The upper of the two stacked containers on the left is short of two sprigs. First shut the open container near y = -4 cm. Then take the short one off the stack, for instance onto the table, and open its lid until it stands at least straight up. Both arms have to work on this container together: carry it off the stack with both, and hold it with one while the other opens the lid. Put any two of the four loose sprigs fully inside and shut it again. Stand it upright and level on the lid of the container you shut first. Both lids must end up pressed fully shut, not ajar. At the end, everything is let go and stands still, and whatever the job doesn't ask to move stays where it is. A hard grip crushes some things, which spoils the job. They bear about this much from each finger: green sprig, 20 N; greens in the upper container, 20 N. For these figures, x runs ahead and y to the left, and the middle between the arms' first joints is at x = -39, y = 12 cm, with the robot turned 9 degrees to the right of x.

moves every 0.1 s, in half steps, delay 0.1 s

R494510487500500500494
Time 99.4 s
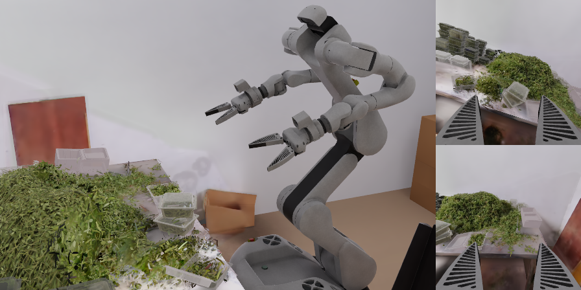C520 R497659768413537468465499594119e655609805 L539657646412535468457470585119e689610714

R486518474499498502494
R476530459499498502488 Le518494462
R472538449499498504488 Le525492449
R470538447499498504488 L501502504
R469534446499498504488
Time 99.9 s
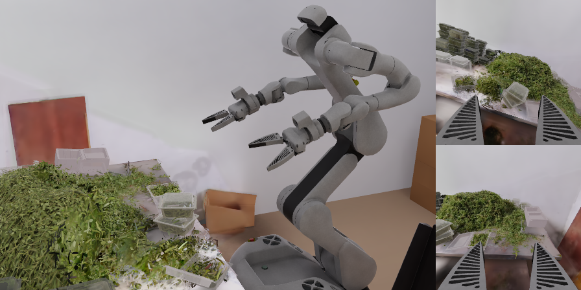C520 R493666759413536466464499593099e651617804 L539657646412534468457470585119e691609709

R467534445499498504488 Le518492457
R467538445499498504488 Le521492448
R476526461499498502488
R474522461499498504488
R471532451499498504488
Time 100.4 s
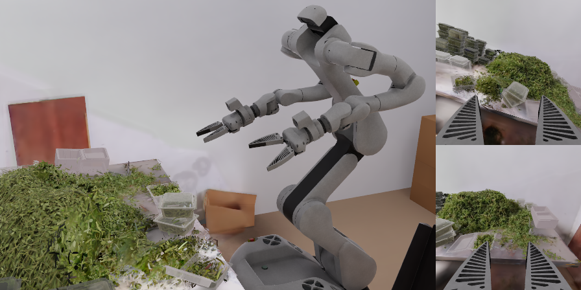C520 R487674747413534464462499592073e643629801 L539657647412535468458470585119e693608704

R467536443497498503488 Le510494467
R474520461499498504488 Le510494467
R476518459499500502488
R477524447500500500488
R476530438500500500488
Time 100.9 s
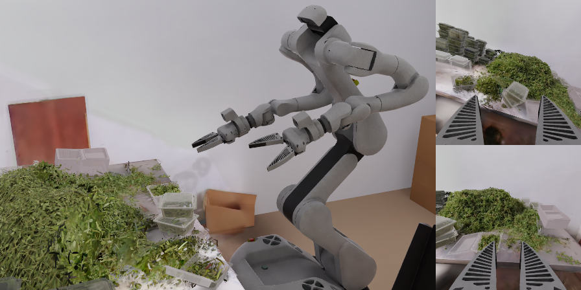C520 R481683733413532462460500592044e635637795 L539657646412535468457470585119e694607700

R481520459500502500488
R484516456501502498488
R485520441501502498488 Le504498482
R482524432501502496488 Le504498482
R485516454501502496488
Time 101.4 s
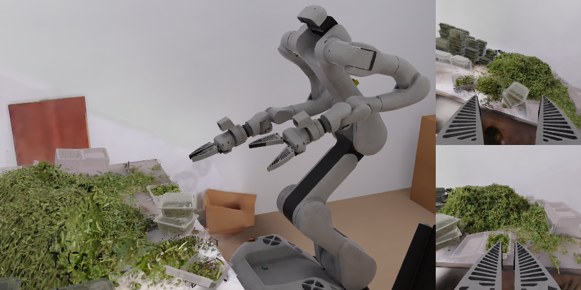C520 R478689719413534464461500592018e628642787 L539657646412535468457470585119e695607699

R485514452501502496490
R486520440501504496493e465518472
R485522431501504496495e458520470
R485514452
R485514452501500496500
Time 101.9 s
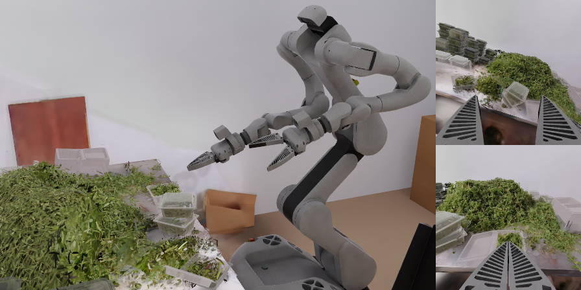C520 R475694708414537466463500593000e622645780 L539657646412535468457470585119e695607698

R486520440501502496500 Le504498484
R486522429501504496500e452514463 Le504498482
R487512448e459516485
R481512453503500499500
R483522443503500497500
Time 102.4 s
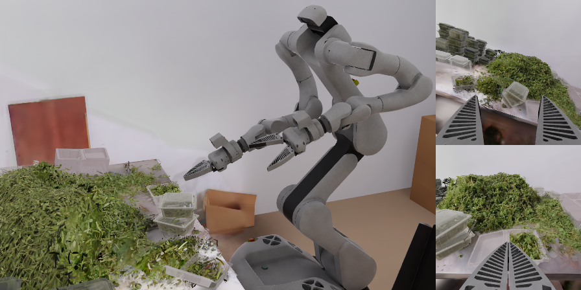C520 R473699694414540468465500594000e613648773 L539657646412535468457470585119e696606696

R481524429502502494500
R469526438e434510465
R459528444e423514476
R463516474 Le504498482
R461516484 Le502498482
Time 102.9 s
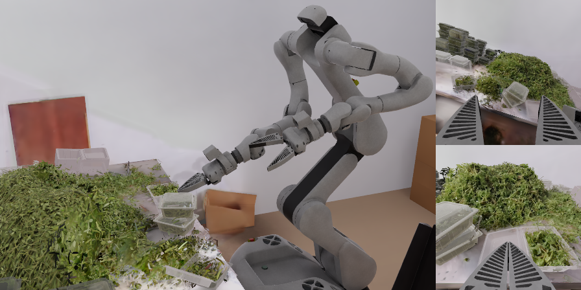C520 R467707681416544469466500594000e600649765 L539657646412535468457470585119e696606696

R455530490
R454526498e443512505
R462514505e451514516
R468502523
R480498527
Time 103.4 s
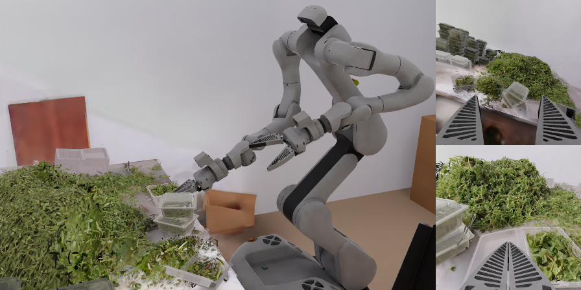C520 R459713681415544469466500594000e590651765 L539657646412535468457470585119e696606694

R492490521
R505490515 Le502498482
R532480512e519508528 Le502498482
R553472511e535506534
R565484520
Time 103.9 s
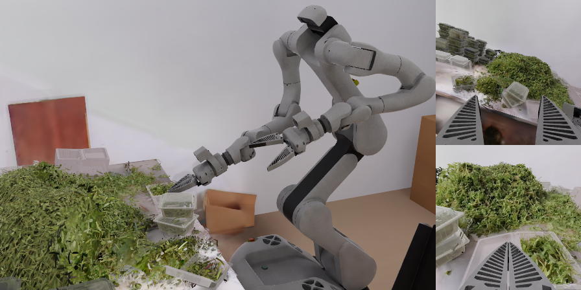C520 R461707684415542469466500594000e594653770 L539657646412535468457470585119e696605692

R574500525
R572508524
R566518522498498506500
R556522521495496513500
R543524516497496509500 Le502498482
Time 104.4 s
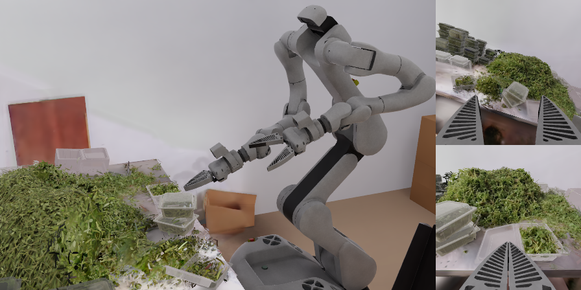C520 R475706689414539468465501594000e603653778 L539657646412535468457470585119e697605692

R529528508494492517500 Le502496482
R519528501489490524500
R514530503492490521500
R507516498493492519500
R505512498494492517500
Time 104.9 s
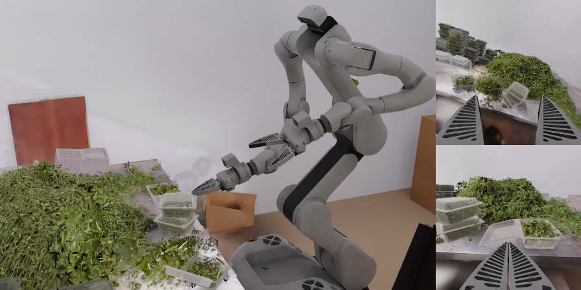C520 R481714691411522460459501591000e603654783 L539657646412535468457470585119e697605690

R503510497493494512500
R501506496494494511500
R502504494496494511500 Le502498484
R500502494497496508500 Le502496482
R500500494497498508500
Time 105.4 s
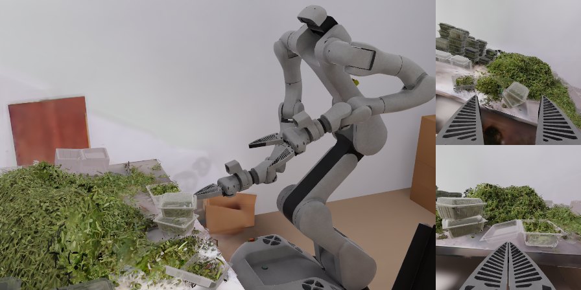C520 R482717691411513456455500589000e597655780 L539657646412535468457470585119e697604688

R502502494495498509500
R501504496495496509500
R498498495498498506500
R498494495
R499494496
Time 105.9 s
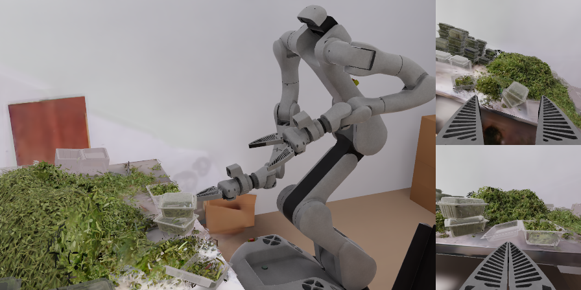C520 R482718691411508454454500589000e593655776 L539657646412535468457470585119e697604688

R499496497
R499496496
R501498498
hold
hold
